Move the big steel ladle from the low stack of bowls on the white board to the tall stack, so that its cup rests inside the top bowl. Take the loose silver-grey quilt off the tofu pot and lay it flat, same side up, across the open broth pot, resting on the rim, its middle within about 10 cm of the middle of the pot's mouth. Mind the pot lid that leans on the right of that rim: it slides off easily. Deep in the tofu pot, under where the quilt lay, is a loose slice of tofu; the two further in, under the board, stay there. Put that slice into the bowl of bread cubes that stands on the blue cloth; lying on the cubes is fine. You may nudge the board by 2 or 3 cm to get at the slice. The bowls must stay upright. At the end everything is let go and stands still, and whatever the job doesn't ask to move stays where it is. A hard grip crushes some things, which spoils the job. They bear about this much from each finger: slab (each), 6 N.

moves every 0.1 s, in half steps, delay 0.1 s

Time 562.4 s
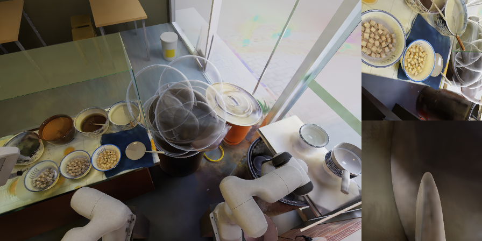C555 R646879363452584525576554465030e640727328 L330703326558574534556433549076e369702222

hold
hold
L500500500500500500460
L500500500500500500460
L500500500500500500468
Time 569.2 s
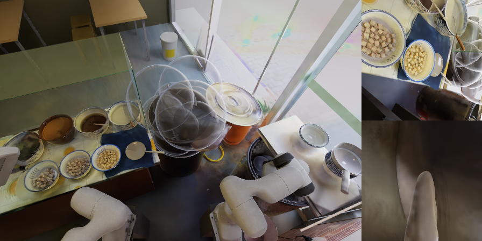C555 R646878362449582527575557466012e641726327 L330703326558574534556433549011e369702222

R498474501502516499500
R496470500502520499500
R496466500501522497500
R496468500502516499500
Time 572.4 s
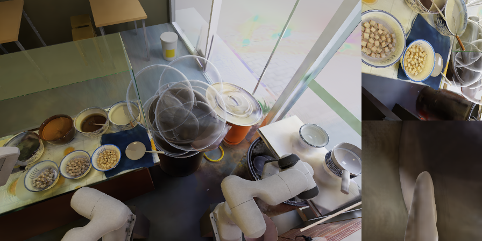C555 R646874363455583534571556458012e643722323 L330703326558574534556433549011e369702222

hold
R498488501
R496478500501504502500
R496468501
R494458502
R494446502503504501500
R493434503504504499500
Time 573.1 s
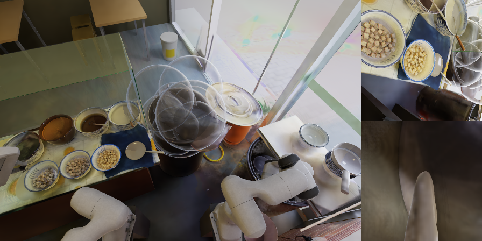C555 R646873363455582534571556457012e643722323 L330703326558574534556433549011e369702222

R493426503506504498500
R495420504507502497500
R500414504509504496500
R503412503509504496500
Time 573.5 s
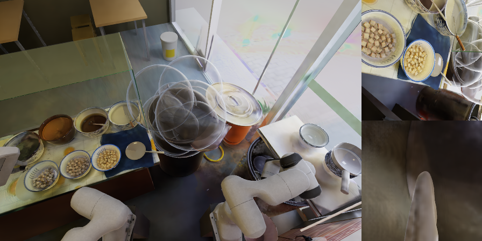C555 R645868365456582536570557457012e643717322 L330703326558574534556433549011e369702222

R505410502509508496500
R507408502510510498500
R509406501510514498500
R513402501511514500500
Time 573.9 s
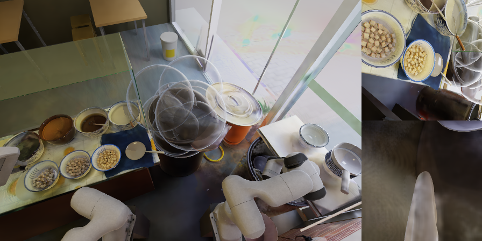C555 R645860367458581541568557455012e644710319 L330703326558574534556433549011e369702222

R518398502511516500500
R517396500509514501500
R510396498508512503500
R504396499508510505500
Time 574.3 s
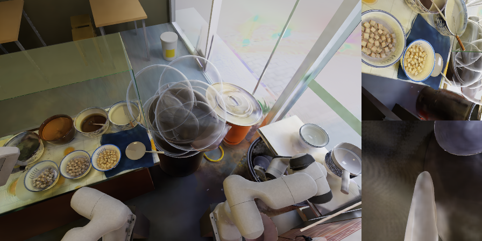C555 R650850369463580547565559452012e645703315 L330703326558574534556433549011e369702222

R500394500507512508500
R500392500505512509500
R497388497504512509500
R495384493504510509500
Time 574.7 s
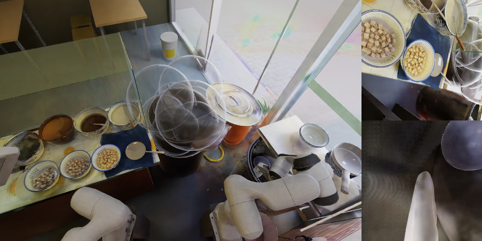C555 R652839371464577552561562450012e643694312 L330703326558574534556433549011e369702222

R491378488504508509500
R487374483502506510500
R484372480501506508500
R481372479499506509500
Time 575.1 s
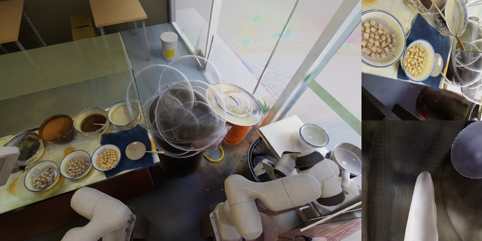C555 R654825371463575555557565449012e639683310 L330703326558574534556433549011e369702222

R479370478499504509500
R477372479499502509500
R474372478498500507500
R473374478497498508500
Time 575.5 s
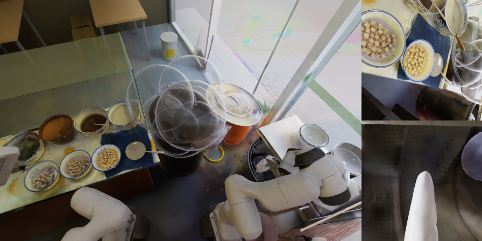C555 R654810372462573557553568449012e632670308 L330703326558574534556433549011e369702222

R470374477495496508500
R467376476495494508500
R465378475492492507500
R462382472491492505500
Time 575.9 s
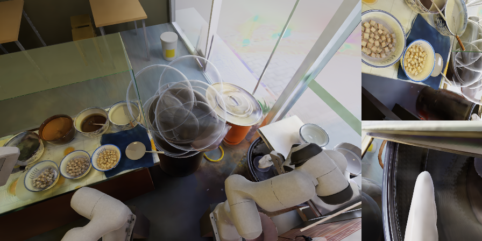C555 R653793374459570558551571450012e622659306 L330703326558574534556433549011e369702222

R459384471491492505500
R456388468489492504500
R453390466489492504500
R452392465489492504500
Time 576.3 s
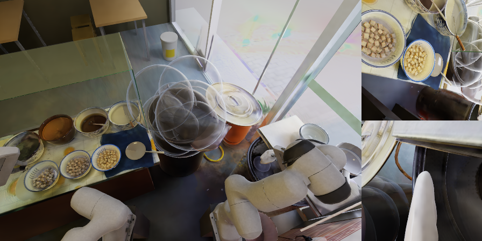C555 R650777375456569558550572452012e611650305 L330703326558574534556433549011e369702222

R459422464488494502500
R466454461487494500500
R472484459487496500500
R476500460488496502500
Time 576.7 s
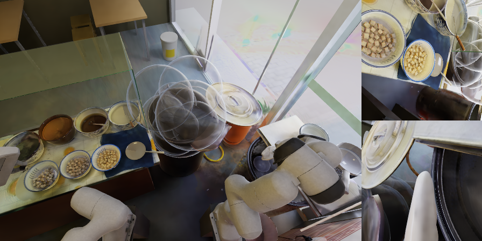C555 R648767375456569557550572452012e602645304 L330703326558574534556433549011e369702222

R480504463488496502500
R483502466490496502500
R485498471492496501500
R488494481494498500500
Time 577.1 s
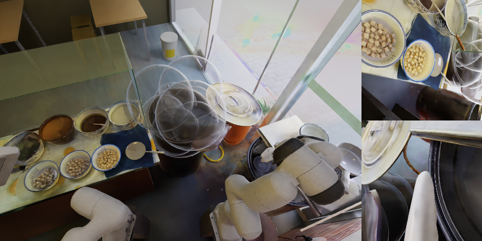C555 R646769372454570555549571450012e601644303 L330703326558574534556433549011e369702222

R492492490
R497492497
R498496501
hold
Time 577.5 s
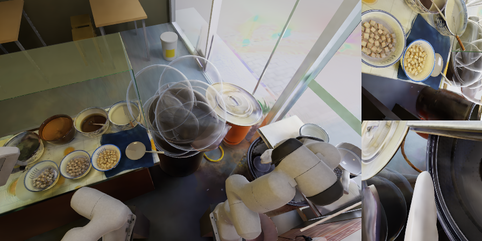C555 R645767370454571553550570449012e599643302 L330703326558574534556433549011e369702222

hold
R503504501
R503504503
R503504503
R503504503
R503504503
R503504503
R503504503
R479484506500496500500
R454466509498492501500
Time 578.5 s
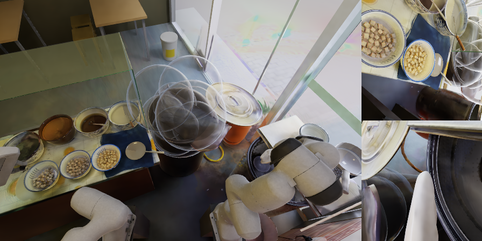C555 R645767370454571553550570449012e598643302 L330703326558574534556433549011e369702222

R430448514496490501500
R414432511496488500500
R405428510492488497500
R402430507493490494500
